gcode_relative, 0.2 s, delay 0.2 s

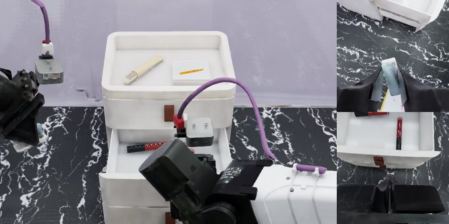R 279 -37 160, 86 4 -52, 6 -100 2, 1. L 386 250 214, 28 -59 -76, -93 -35 -7, 30. Camera -241 5 737, 80 -1 -60, 0 -100 1

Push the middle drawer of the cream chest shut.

T1 G91 G1 X15.8 Y-2.6 Z-2.6 A-0.7 B0.1 C-0.3 S0.0
T2 G91 G1 X0.0 Y0.0 Z0.0 A0.0 B0.0 C0.0 S7.2
